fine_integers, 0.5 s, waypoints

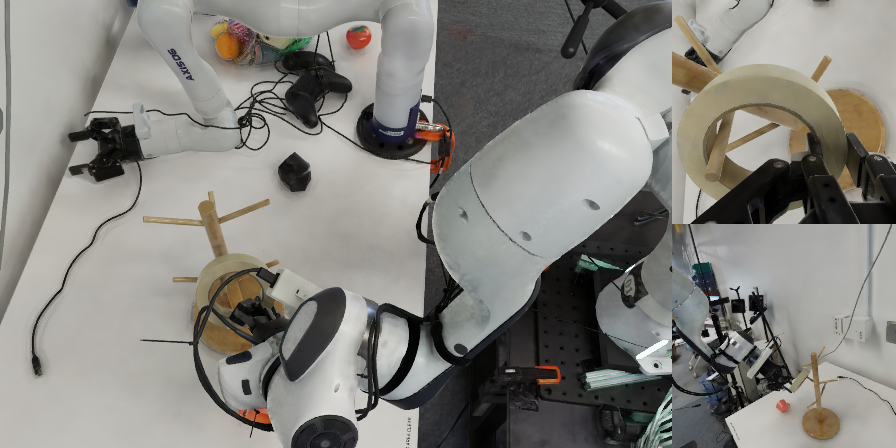R 600 94 194, 38 -67 -64, -80 11 -59, 22. Camera 441 471 1066, 7 -52 -85, -99 -13 0
59982,9395,19381,15753,-22865,13013,2200

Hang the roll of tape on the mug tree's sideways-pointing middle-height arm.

61928,8284,18087,15271,-22212,14628,4
